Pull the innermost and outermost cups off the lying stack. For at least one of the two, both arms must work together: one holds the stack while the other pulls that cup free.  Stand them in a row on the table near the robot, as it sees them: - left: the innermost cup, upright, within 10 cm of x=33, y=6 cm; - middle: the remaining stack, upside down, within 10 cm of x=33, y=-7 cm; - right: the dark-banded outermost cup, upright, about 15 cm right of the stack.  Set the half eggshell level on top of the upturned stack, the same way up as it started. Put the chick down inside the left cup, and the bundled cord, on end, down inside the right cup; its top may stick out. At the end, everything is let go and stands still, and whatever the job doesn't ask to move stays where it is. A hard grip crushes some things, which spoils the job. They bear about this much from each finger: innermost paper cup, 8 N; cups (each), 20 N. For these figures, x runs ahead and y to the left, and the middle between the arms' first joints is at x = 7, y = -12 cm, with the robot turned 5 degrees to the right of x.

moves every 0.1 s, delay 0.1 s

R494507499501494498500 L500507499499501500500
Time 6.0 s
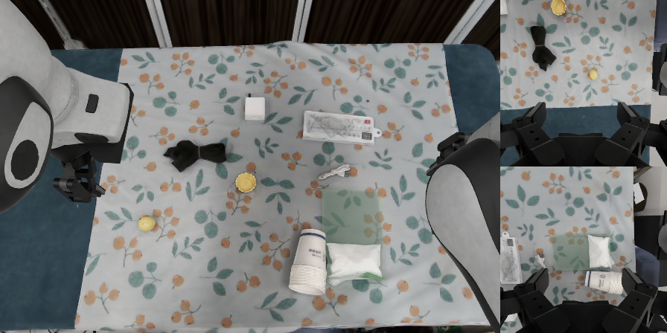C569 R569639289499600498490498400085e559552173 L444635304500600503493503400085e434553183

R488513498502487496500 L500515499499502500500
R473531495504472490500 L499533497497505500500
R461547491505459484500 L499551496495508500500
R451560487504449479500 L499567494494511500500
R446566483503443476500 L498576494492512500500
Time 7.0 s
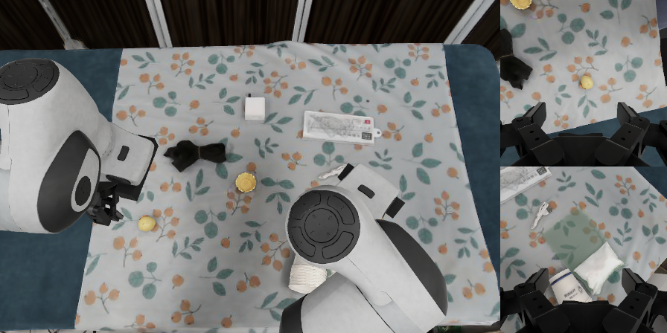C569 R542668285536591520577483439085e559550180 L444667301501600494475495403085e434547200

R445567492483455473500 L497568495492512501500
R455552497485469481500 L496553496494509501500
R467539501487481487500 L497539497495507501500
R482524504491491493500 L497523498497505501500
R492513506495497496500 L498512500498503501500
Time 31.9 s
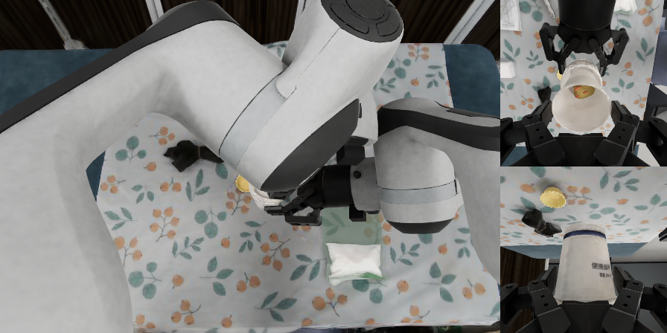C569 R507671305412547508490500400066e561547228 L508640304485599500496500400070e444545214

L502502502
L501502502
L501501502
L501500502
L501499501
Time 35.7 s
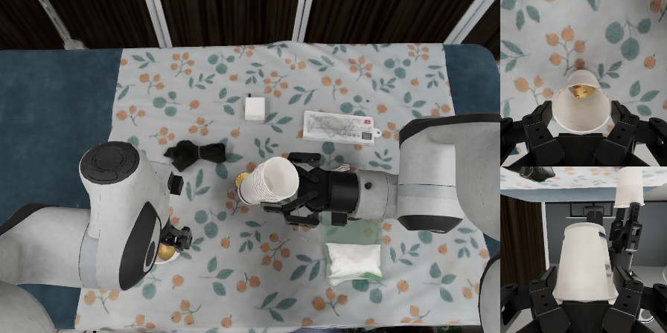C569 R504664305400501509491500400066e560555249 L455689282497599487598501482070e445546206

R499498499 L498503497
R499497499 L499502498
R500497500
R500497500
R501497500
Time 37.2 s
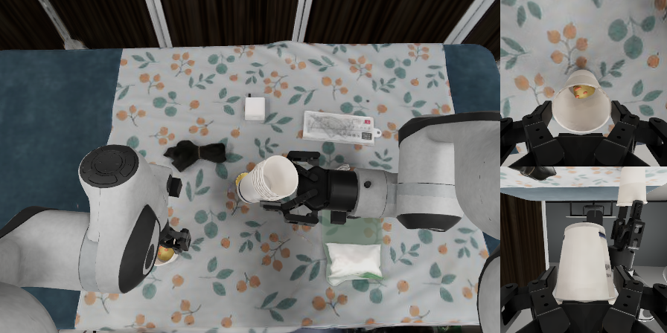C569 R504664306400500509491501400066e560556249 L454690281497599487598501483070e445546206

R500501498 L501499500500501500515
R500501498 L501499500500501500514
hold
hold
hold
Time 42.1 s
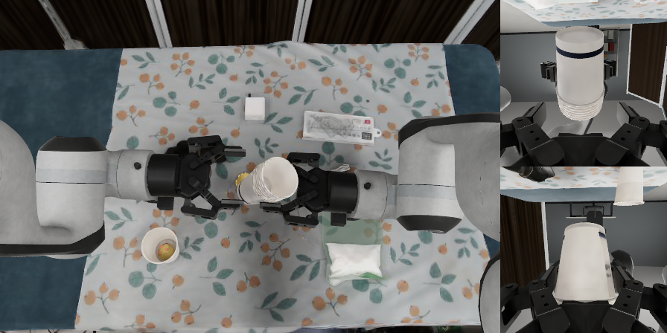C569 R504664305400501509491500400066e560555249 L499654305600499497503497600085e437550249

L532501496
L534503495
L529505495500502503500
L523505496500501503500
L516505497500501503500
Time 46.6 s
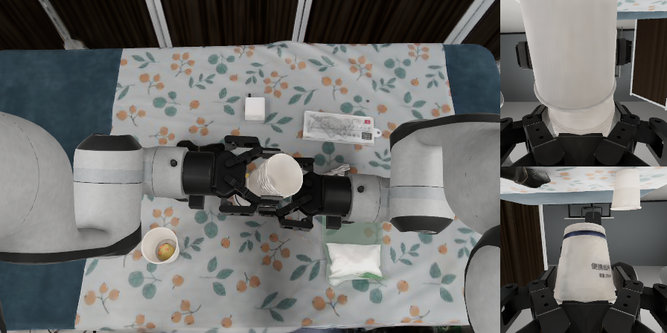C569 R502669304400501508492498400066e559558252 L515650304600500495505498600071e441548245

R489524508 L511481499
R493515510502502500500 L506490498
R496508511503502500500 L504497498
R498504511503503500500 L503500499
R498502510503503500500 L503501500
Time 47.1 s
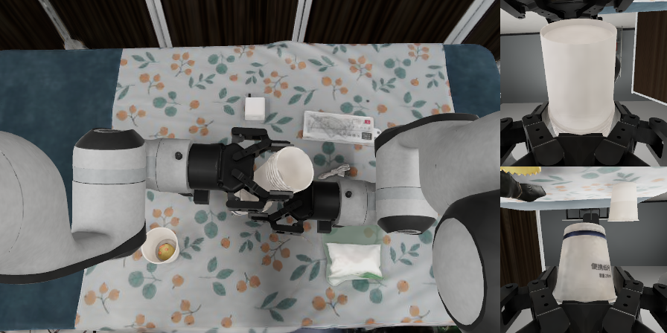C569 R499675303400502507493497400066e557562258 L518643304600500495505497600071e441546237

R498503509503503500500 L503501500
R498503507502502500500 L503500500
R498504505 L503500500
R499504503 L502500500
R501503502
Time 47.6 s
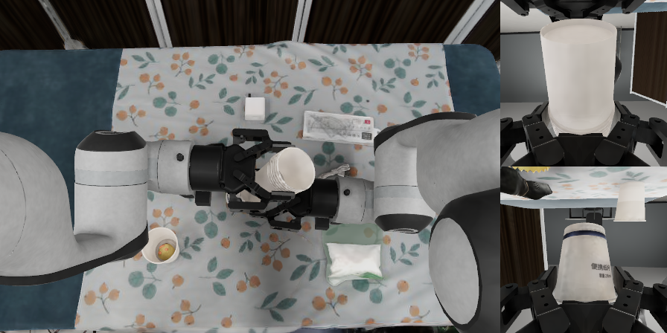C569 R498675305400501509491500400066e557562258 L518643304600500495505497600071e441546237

R501502501
R502500500
R502499500
R502498500
R501498500
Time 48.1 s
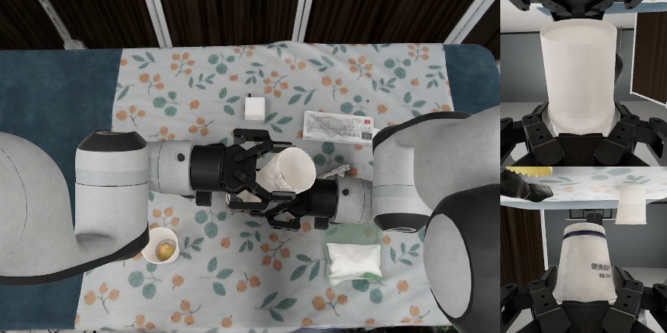C569 R498676306400501509491500400066e556563259 L518643304600500495505498600071e441546237

R500498499
R500498499
R500498499
R500498499
R504500497501497499500 L496498501
R509503495501495497500 L492496501501500500500
R520510491502490492500 L481494498512504501500
R530516487503485487500 L471492495523508502500
R536520481504481483500 L464497489542517502500
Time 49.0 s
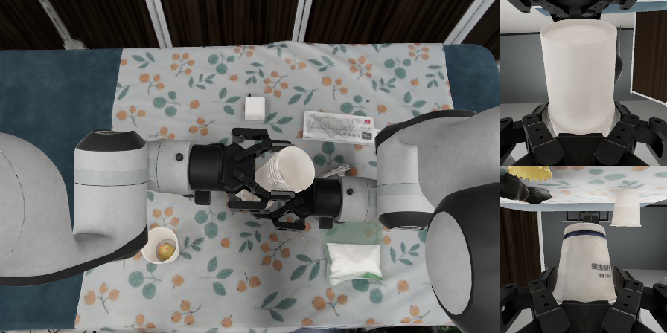C569 R501677304400504504496501400066e557563259 L517643304600501495505493600071e440546237

R538521478504479481500 L461502486557524501500
R535518471504478480500 L467513484566530498500
R532514465504477480500 L473524483569535495500
R530511460504477480500 L478532482569539490500
R529508458504477480500 L480539483567543485500
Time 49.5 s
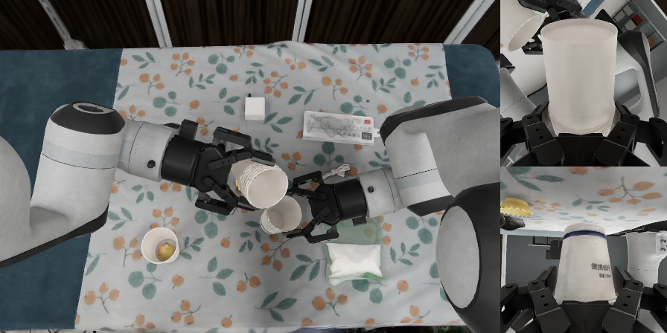C569 R514685294406525479523504403066e558562258 L506646298595515472530428563071e439546237

R527509460503479482500 L481543483564546480500
R525509461503481483500 L482545483561549477500
R519513469502487486500 L483544483557551472500
R515517477501491489500 L482543483554553469500
R510518485500495492500 L480542484550555465500
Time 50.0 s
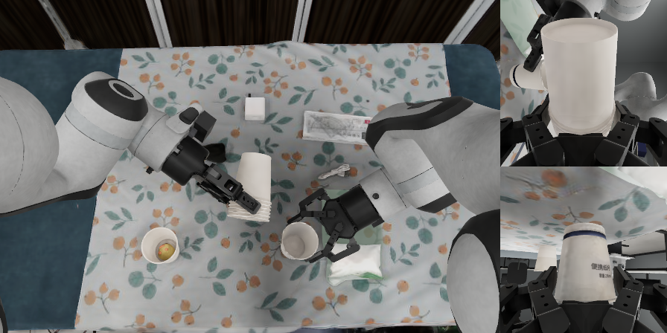C569 R523690282419542458547502412066e557558253 L500659290577531444517406471071e441549247

R508518490500497495500 L479543484547557463500
R507517493500498496500 L478543485542558460500
R506516494500498497500 L478544486538559458500
R505514495500498497500 L478544486532560455500
R504511496501498497500 L478544487527561454500
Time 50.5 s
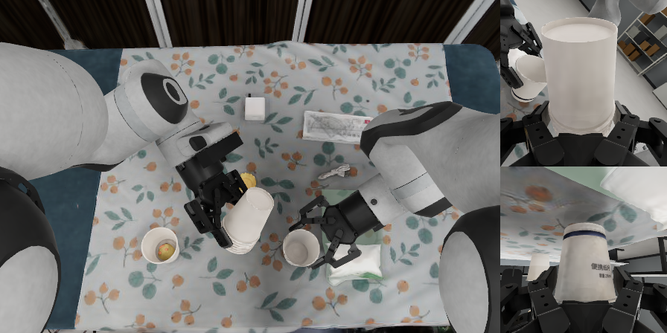C569 R524694280422544457548500412066e557559254 L495672282547542422442449437071e445554257

R504509498501498498500 L480546490520554459500
R503508499501498498500 L482548493514546465500
R503507499 L485552498507532477500
R503507499 L486555501503521487500
R503506498 L487555503500512494500
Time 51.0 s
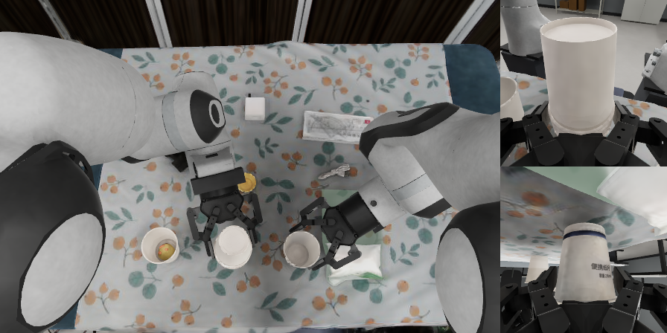C569 R524695279422545457548500413066e556560255 L492685277522548415404496473071e449559265

R502504498 L488555504498509497500
R502502499 L489546504498507498500
R502500500 L490538504498507498500
R503499501 L490528504498506499500
R502499502 L489519504499506499500
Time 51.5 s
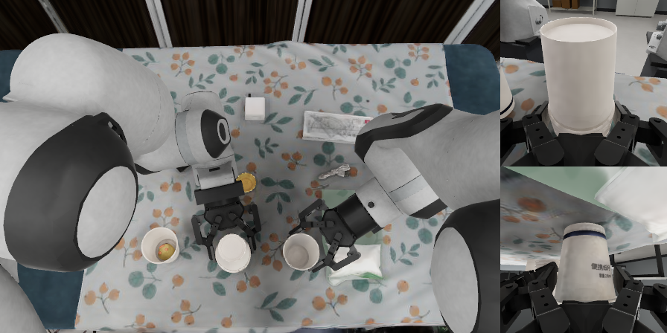C569 R524696278424547455550499414066e556560255 L491701277519548414402500478071e451568276

R502499502 L489513504499506499500
L488510504500506499500
L488509504500506499500
L488509503499506499500
L488509503499507499500
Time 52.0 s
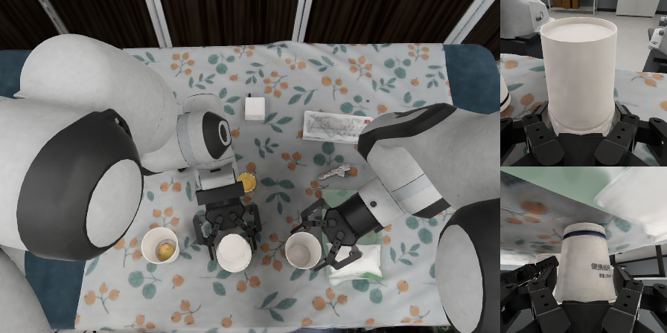C569 R525696279423547456550499413066e557560255 L491704278519548414402500478071e451570278

L490508502499505499500
L493506501498503499500
L496503500
L497499500
L499497501
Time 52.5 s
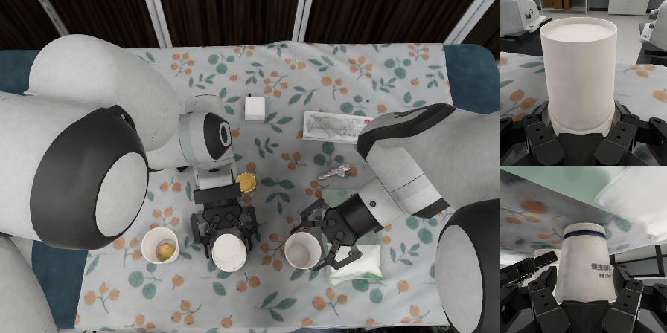C569 R525696279423546456550499413066e557560255 L489707278515547413401501483071e451572280

L499497500
L499497500
L500498499
L500498499
L500498499
L500498499
L500498499
L500498499
L500498499501500500515
L500498499501500500515
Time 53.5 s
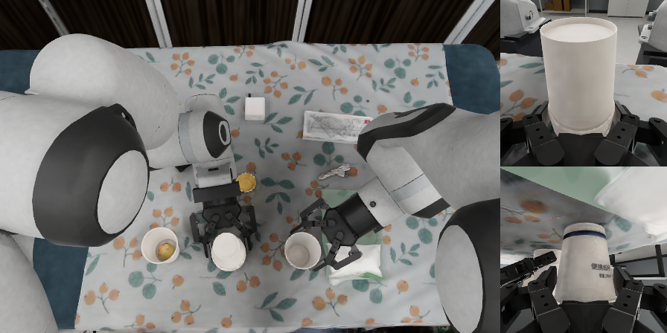C569 R525696279423546456550499413066e557560255 L488706278515546413401501483071e451573280

L500498499501500500514
L500498499
hold
L500499498
L500500497
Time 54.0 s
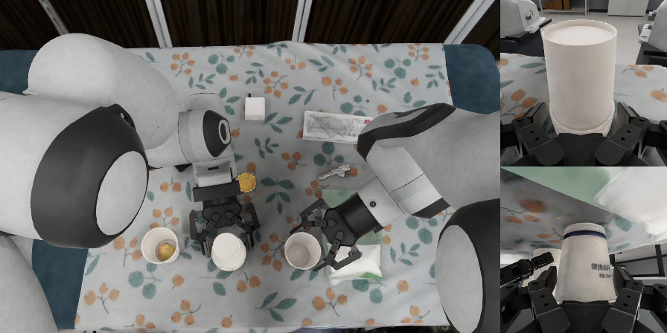C569 R525696279423546456550499413066e557560255 L489706279515547413401501483085e451573280

L500500497
hold
hold
hold
L500498506
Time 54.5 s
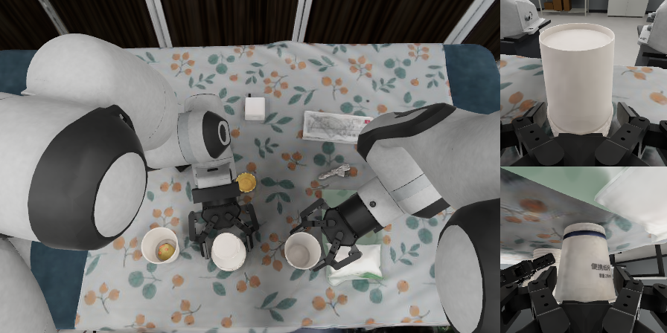C569 R525696279423546456550499413066e557560255 L488706278515547413401501484085e451572279

L499496512
L498489524502500500500
L496482536504501499500
L499476546513505496500
L502472550522509494500
L507469549533514491500
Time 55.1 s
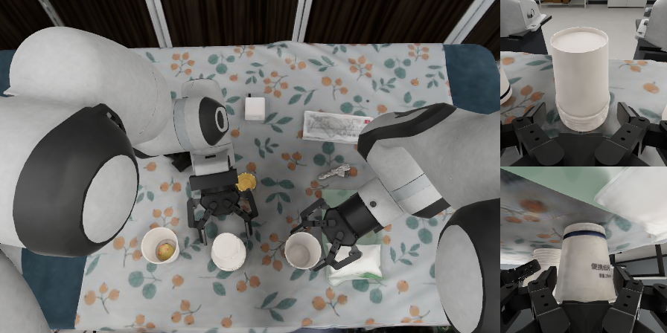C569 R525696279423546456550499413066e557560255 L488702287515553417401505485085e450569276

L511468546541518490500
L513470542546522491500
L512473537547524493500
L512480537546527496477
L512487539545528498477
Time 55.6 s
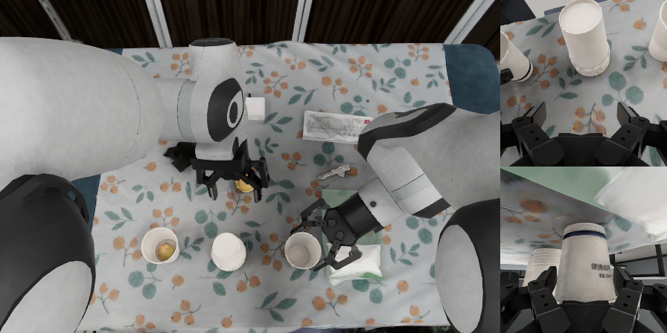C569 R525696279423546456550499413066e557560255 L493691307508588453403517516085e449555258

L511493536539525500478
L511497531533522501493
L506501520521515502500
L504502512512508501500
L501502506506502501500
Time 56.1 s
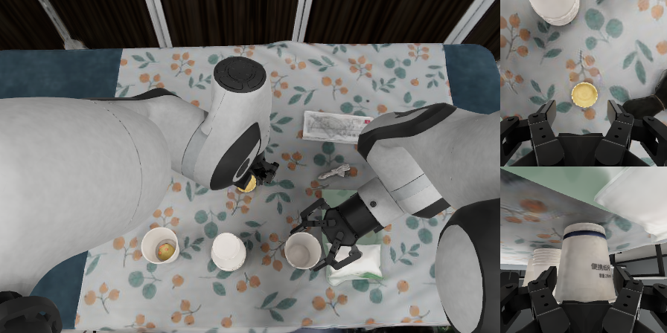C569 R525696279423546456550499413066e557560255 L497688319501600495413503549062e450550245

L500501505
L499501503
L499501503
L499501502
L499501502
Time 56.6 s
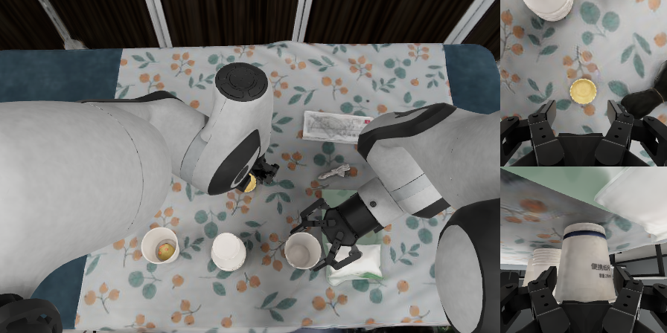C569 R525696279423546456550499413066e557560255 L497688320501600499415501552062e450550245

hold
hold
hold
hold
hold
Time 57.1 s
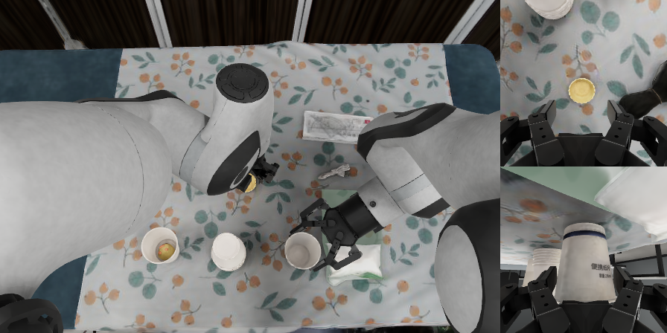C569 R525696279423546455550499413066e557560255 L497689320500600500413500550062e450550245

L500506500
L500512500
L500526499
L501538499
L502545499
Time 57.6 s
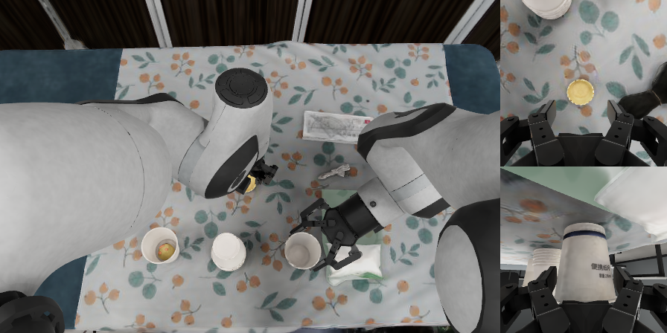C569 R525696279423546456550499413066e557560255 L496691320500600502413499550062e451550247

L503548500
L504541502
L504534503
L504523505
L505515507
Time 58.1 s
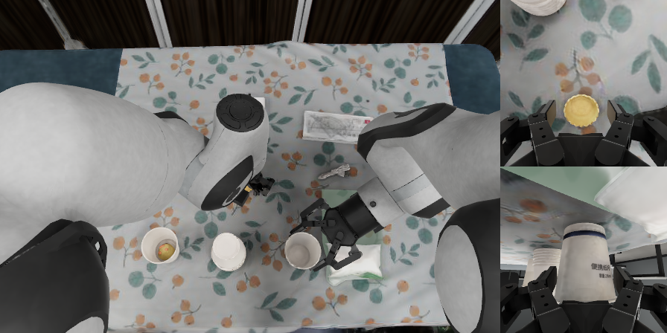C569 R525696279423546456550499413066e557560255 L496703318500600501414499550062e453554255

L505509508
L505506509
L505505509
L505505509
L504506507
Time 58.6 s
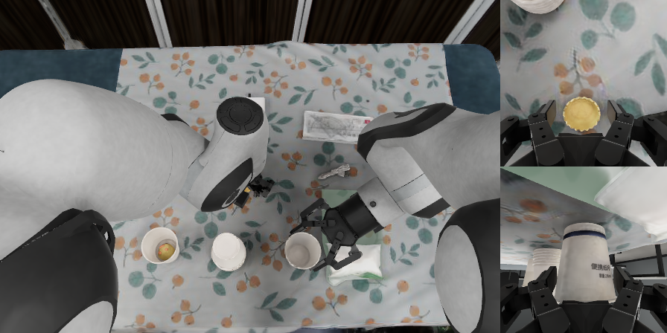C569 R525696279423546456550499413066e557560255 L496705318500600501414500550062e454555257

L503506505
L501505502498500500460
L500502500499500500460
L499499499499500500460
L498497499499500500460
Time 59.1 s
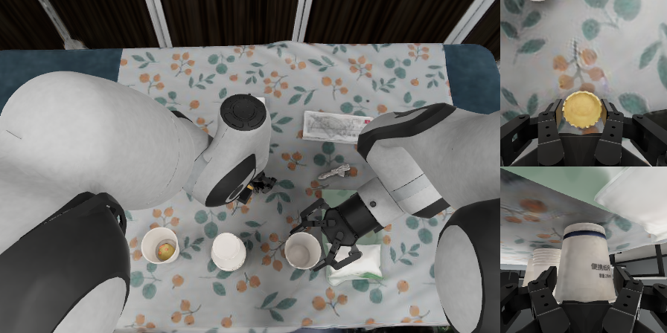C569 R525696279423546456550499413066e557560255 L497707320500600500413500550046e455557260

L497496498499500500460
L497496498499500500460
L498495498500500500460
L499495498
L499495498
L499495498
L499495498
L499495498
L499495498
L499495498
L499496498
